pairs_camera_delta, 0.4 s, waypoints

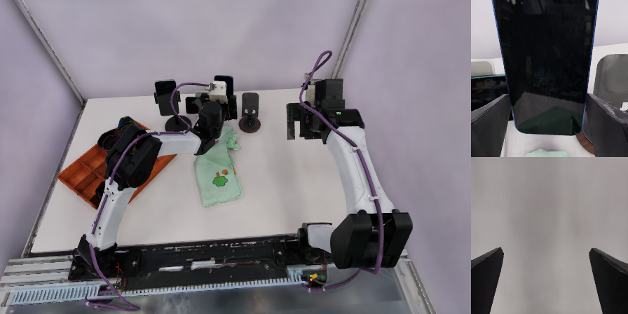R 210 -77 793, -4 -16 99, 100 -5 3, 86. L -44 -208 984, 16 -79 59, 99 9 -14, 72. Camera 835, 0 -58 -82

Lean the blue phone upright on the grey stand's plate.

R: position x=+0 y=+0 z=+0 grip=+1 | L: position x=+28 y=+6 z=+5 rotation rx=+0.5 ry=-2.1 rz=-1.0 grip=-41
